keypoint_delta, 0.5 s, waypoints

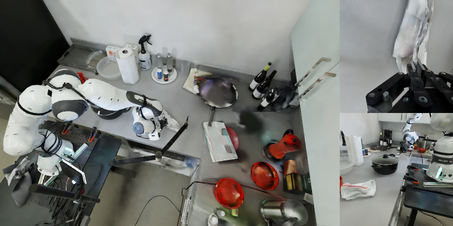R -27 1076 544, 40 79 47, 53 -62 58, 9. Camera 1140, 0 86 51, 100 0 0

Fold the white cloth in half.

R492511489511491505502500495
